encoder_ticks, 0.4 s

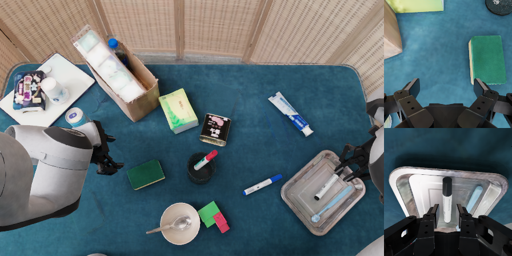R joints -13 31 -27 -119 17 110 -52, 339 -510 55, -41 40 -82, -70 -72 0, 28. L joints -22 0 23 -161 -76 154 92, 368 225 76, 20 -42 -88, -90 -43 0, 83. Camera 161 -7 865, 36 -1 -93, 4 -100 2
1901,2405,1744,698,2240,3303,1451,28,1795,2050,2310,219,1181,3801,3100,83

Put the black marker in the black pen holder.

1890,2451,1757,718,2262,3319,1447,28,1795,2050,2310,219,1181,3801,3100,84
